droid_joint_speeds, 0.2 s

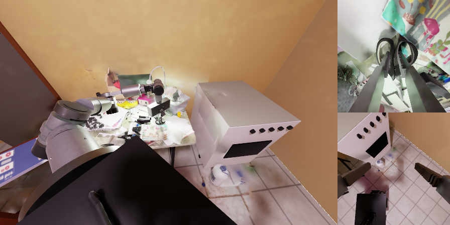R joints 166 -87 -75 -93 -13 137 -22, 597 -381 274, 50 0 -87, -1 -100 0, 92. L joints -132 -45 140 -99 -58 96 60, 520 469 26, 0 0 -100, -99 16 0, 15. Torso joints 584. Base. Head 42 42. Camera 128 40 620, 56 49 -66, 66 -75 0

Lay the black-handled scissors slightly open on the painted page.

[0.00, 0.00, 0.00, 0.00, 0.00, 0.00, 0.00, 0.00, -0.11, 0.02, -0.02, -0.08, -0.10, 0.15, -0.12, 1.00, 0.000, 0.000, 0.000, 0.00, 0.00, 0.00]
